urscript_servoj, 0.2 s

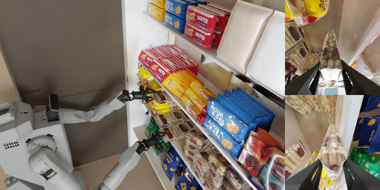R joints -29 -21 20 97 -115 15 -27, 792 -167 25, 99 14 0, 0 1 -100, 50. L joints 60 15 -33 -95 121 -22 -49, 779 -5 284, 95 -30 -1, 1 0 100, 50. Torso joints -625. Camera 213 -1201 1185, 30 77 -56, 93 -37 0
servoj([-0.5121, -0.3741, 0.3577, 1.6927, -2.0061, 0.2565, -0.4632]) # right
rq_move(114) # right
servoj([1.0508, 0.2548, -0.5828, -1.6564, 2.1050, -0.3914, -0.8566]) # left
rq_move(112) # left
set_torso([-0.625])

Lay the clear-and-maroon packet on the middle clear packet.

servoj([-0.5415, -0.3727, 0.3539, 1.7092, -2.0044, 0.2639, -0.5092]) # right
rq_move(134) # right
rq_move(124) # left
